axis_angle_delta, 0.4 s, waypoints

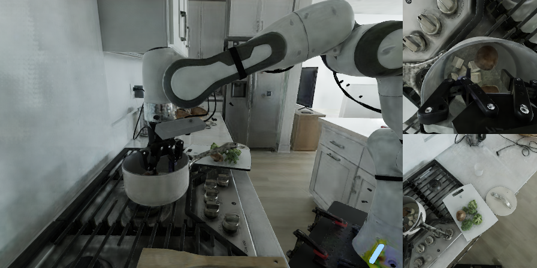R 511 450 122, -1 0 -100, 2 100 0, 56. Camera 51 754 421, 67 -68 -30, -70 -71 2

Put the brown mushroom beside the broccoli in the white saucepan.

position: 1.3 -5.6 9.9; rotation: 0.09 -0.89 -0.44 2.0
